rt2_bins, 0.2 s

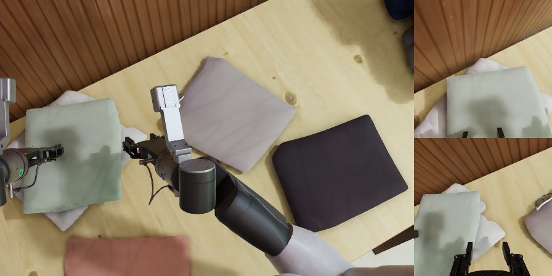R 490 -14 103, 70 15 -70, -19 -91 -38, 45. L 565 168 103, 37 -30 -88, -47 -88 10, 45. Camera 109 41 1092, 31 -17 -94, -48 -88 0

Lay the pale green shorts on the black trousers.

0 138 146 124 126 132 124 90 139 144 123 131 124 131 87
